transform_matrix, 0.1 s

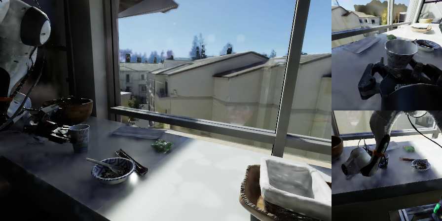R 478 266 60, 59 -74 -32, -78 -63 1, 87. Camera 5 -468 374, 84 49 -22, 51 -86 2
matrix: 0.205 -0.779 0.593 0.478 -0.241 -0.627 -0.741 0.266 0.948 0.009 -0.317 0.060; gripper: 0.087

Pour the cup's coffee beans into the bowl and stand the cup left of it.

matrix: 0.217 -0.773 0.597 0.479 -0.262 -0.635 -0.727 0.255 0.940 0.002 -0.340 0.055
